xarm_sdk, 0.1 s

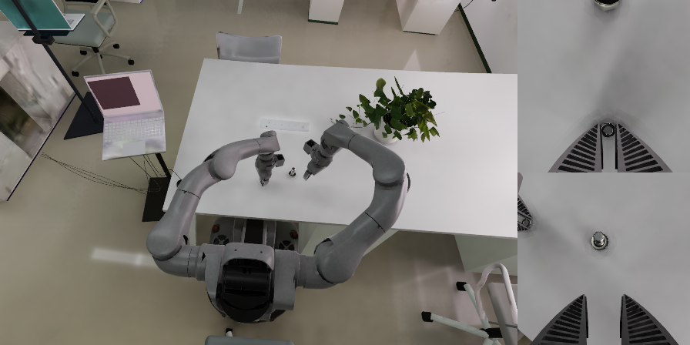R 533 -244 129, 11 8 -99, 65 -76 1, 43. L 532 -22 20, 0 1 -100, -90 -43 0, 17. Camera -170 -23 1293, 51 2 -86, 8 -100 3
right.set_servo_cartesian([533.3, -244.1, 128.5, 179.7, -7.8, 40.7])
right.set_gripper_position(306)
left.set_servo_cartesian([532.0, -21.7, 19.9, -179.9, 0.3, -64.7])
left.set_gripper_position(120)

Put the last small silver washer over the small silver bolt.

right.set_servo_cartesian([533.4, -244.0, 128.5, 179.7, -7.8, 40.7])
left.set_servo_cartesian([538.3, -5.7, 45.1, -179.9, 0.3, -63.1])
left.set_gripper_position(94)
